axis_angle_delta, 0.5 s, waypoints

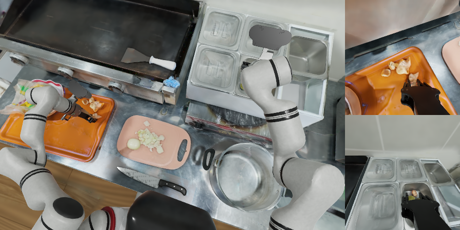R 616 -133 334, 65 -10 -75, -4 -99 10, 44. L 331 499 21, 15 -7 -99, -39 -92 0, 29. Camera 146 20 901, 34 11 -93, 31 -95 0

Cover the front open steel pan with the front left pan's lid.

right position: -1.0 3.2 0.9; rotation: 0.67 -0.51 0.54 2.1; gripper: 4.5
left position: 0.0 0.1 2.5; rotation: 0.29 -0.90 0.32 0.2; gripper: 2.2
